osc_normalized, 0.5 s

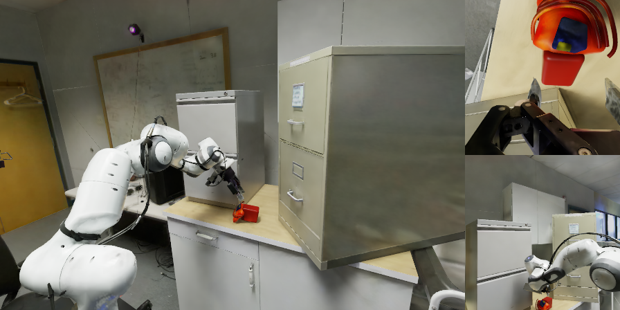R 767 18 129, 23 -48 -85, 90 43 0, 75. Camera -175 -544 633, 81 53 -24, 53 -84 -5

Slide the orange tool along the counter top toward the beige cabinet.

[0.063, -0.155, -0.295, -0.003, 0.009, -0.035, -0.66]
